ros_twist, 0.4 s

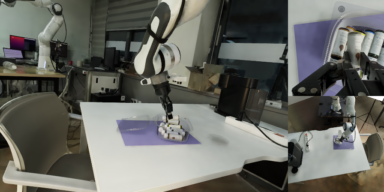R 664 44 76, -5 -41 -91, -99 12 -1, 23. Camera -5 384 302, 94 -29 -20, -26 -96 13

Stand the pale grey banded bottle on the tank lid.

twist: {linear: {x: -0.030, y: -0.071, z: 0.056}, angular: {x: 0.67, y: -0.14, z: -0.13}}
gripper: {position: 0.000}
